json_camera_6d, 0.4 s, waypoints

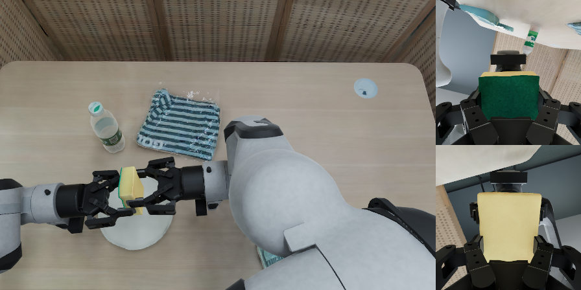R -185 96 713, -100 9 -4, 9 79 -61, 59. L -199 116 739, 100 -8 5, -10 -79 60, 66. Camera 896, 1 -37 -93
{"right": {"position": [-0.185, 0.096, 0.713], "rotation": [0.019, 0.607, 0.795, 0.094, 0.790, -0.605], "gripper": 0.059}, "left": {"position": [-0.199, 0.116, 0.739], "rotation": [0.010, 0.601, 0.799, -0.099, -0.795, 0.599], "gripper": 0.066}}

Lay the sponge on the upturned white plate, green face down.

{"right": {"position": [-0.185, 0.096, 0.714], "rotation": [0.014, 0.595, 0.803, 0.097, 0.799, -0.594], "gripper": 0.019}, "left": {"position": [-0.195, 0.117, 0.741], "rotation": [0.011, 0.602, 0.798, -0.093, -0.794, 0.601], "gripper": 0.085}}
